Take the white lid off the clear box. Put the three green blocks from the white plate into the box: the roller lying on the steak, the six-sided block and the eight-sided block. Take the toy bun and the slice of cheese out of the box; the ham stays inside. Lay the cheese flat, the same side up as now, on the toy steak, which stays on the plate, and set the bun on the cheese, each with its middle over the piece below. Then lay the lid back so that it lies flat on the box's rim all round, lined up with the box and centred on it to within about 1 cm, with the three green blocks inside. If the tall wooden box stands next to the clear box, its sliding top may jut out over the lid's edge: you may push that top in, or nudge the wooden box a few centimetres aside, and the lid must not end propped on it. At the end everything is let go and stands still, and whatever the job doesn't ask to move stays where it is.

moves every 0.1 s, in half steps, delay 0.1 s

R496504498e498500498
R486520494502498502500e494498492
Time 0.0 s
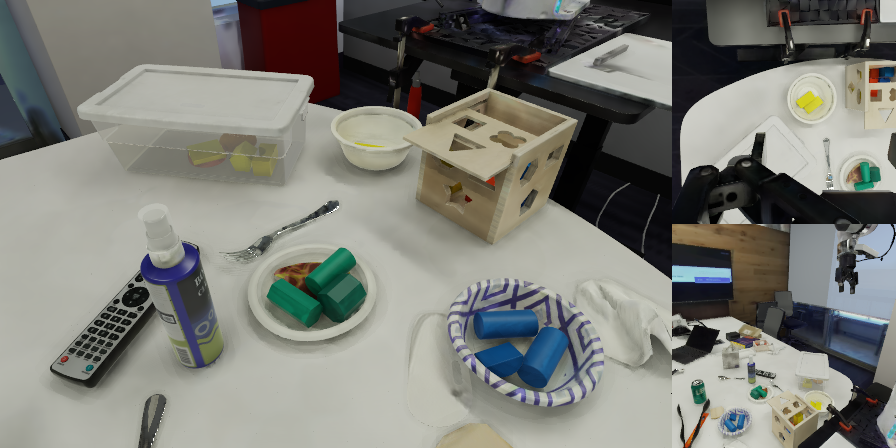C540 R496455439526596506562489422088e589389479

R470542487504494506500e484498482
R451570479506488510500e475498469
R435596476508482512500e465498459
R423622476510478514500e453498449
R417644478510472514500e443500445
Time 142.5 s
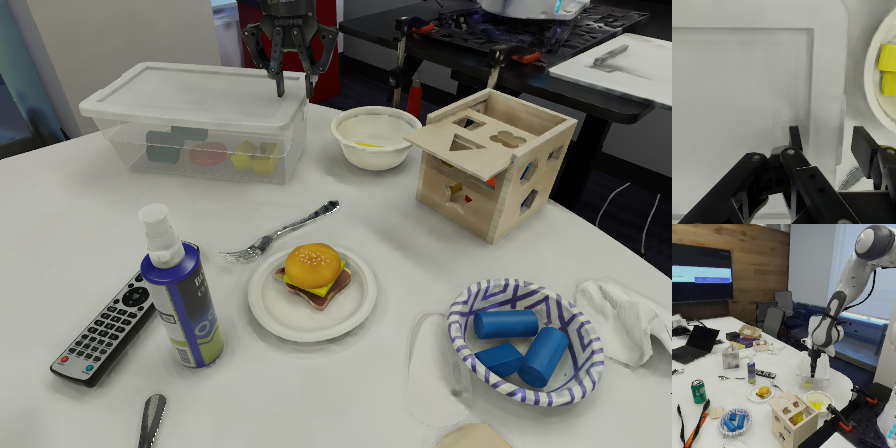C540 R485570412502600501598499482042e533411452

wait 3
R502484500
R502472500
R494460502
R490452508
R466452517
R443454525
R445466523
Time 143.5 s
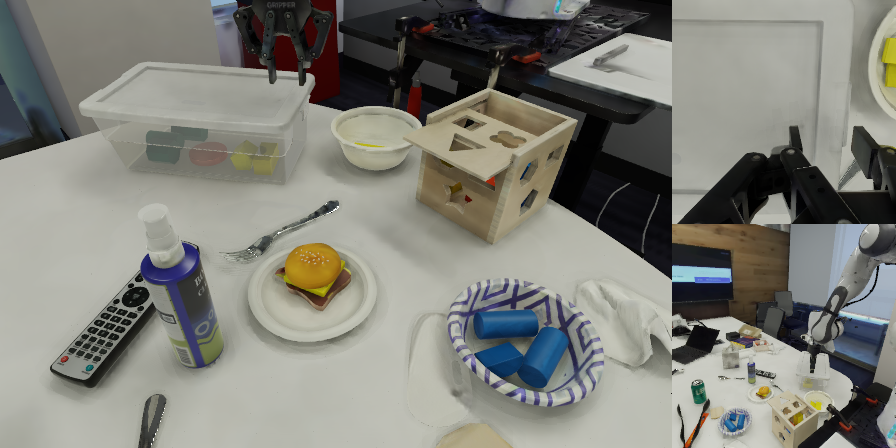C540 R481564411499600501598501482042e535408454

R431476520
R426486516498500494500
R418490514
R412498512496498494500
R414506510496498494500
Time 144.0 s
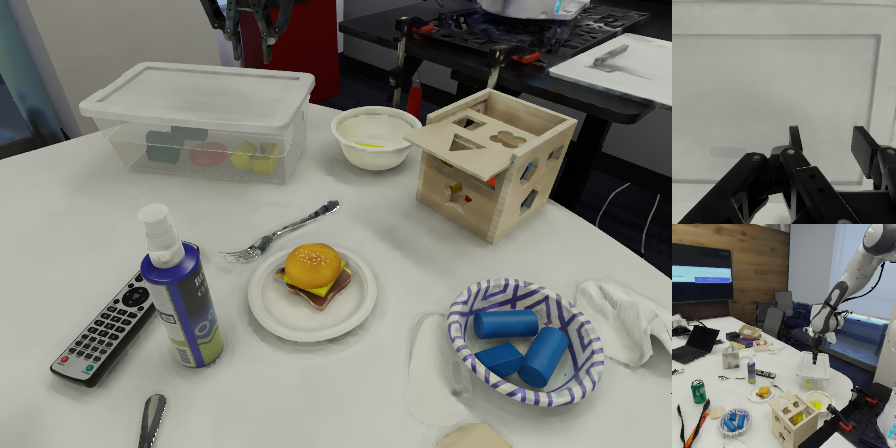C540 R468557416498600502598503481042e535408458

R422514506496498492500
R434516502496498492500
R444518501496498492500
R454518499496498492500
R462518497496500492500
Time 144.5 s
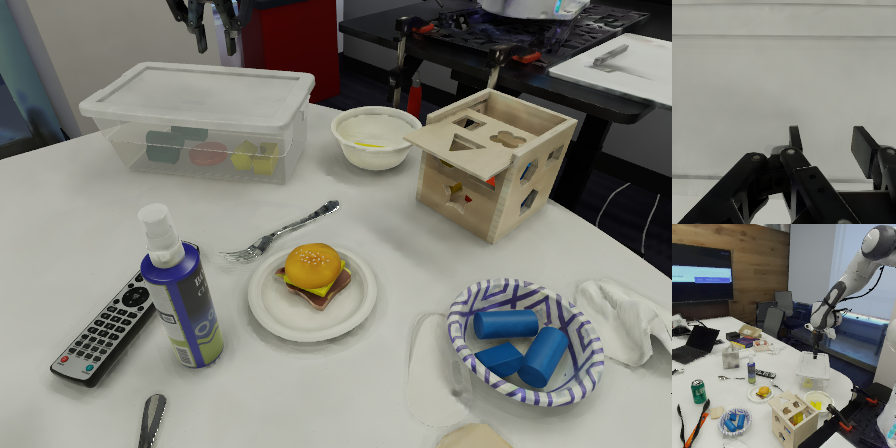C540 R455556418497600502598503482042e531411459

R470516497496500492500
R474516497496500492500
R476516499496498492500
R476516501496498492500
R478514501496498492500
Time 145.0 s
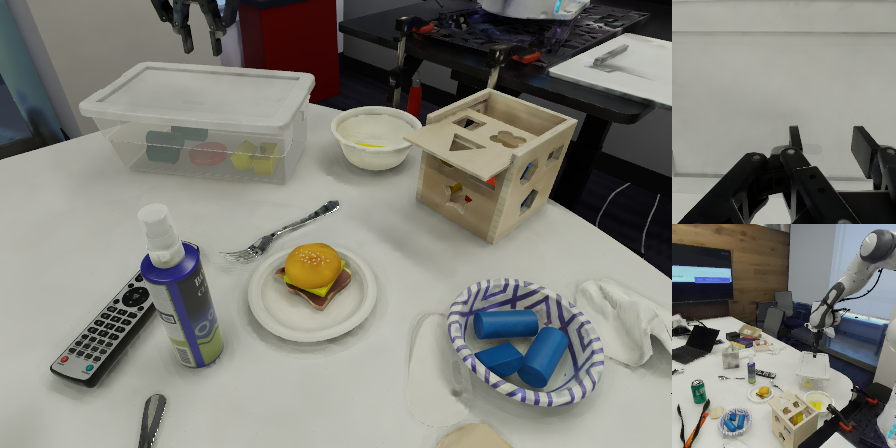C540 R450556418497600502598504481042e529414459

R482514500496498492500
R488514498496500492500
R494516498496500492500
R496516498496500492500
R498516498496498492500
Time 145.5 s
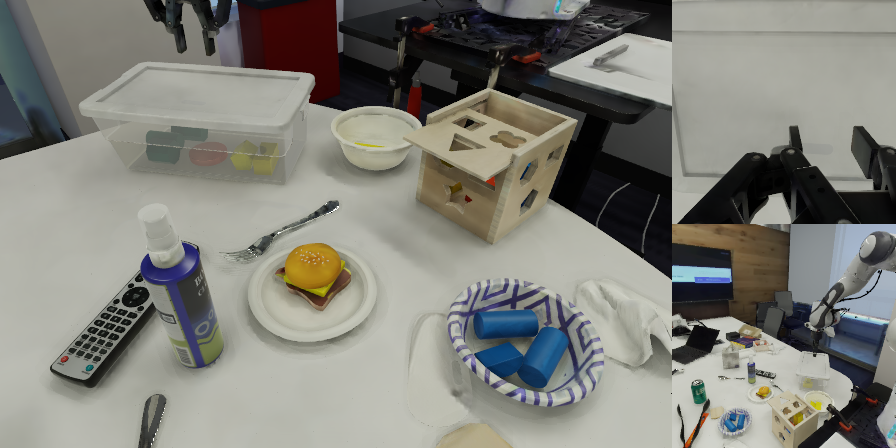C540 R447557419497600502598504481042e527415460

R498514498496498492500
R498512498496500492500
R498508498
R498506498
hold
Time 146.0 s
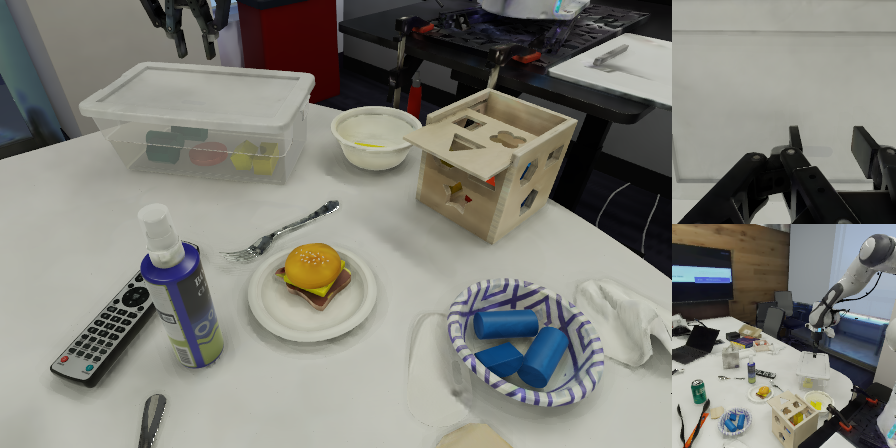C540 R447558419500600500598500481042e526416460

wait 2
R502496500
R502496502
R502496502
R502496502
R502496502
R502496502
R502518502
R502538502
R502540502
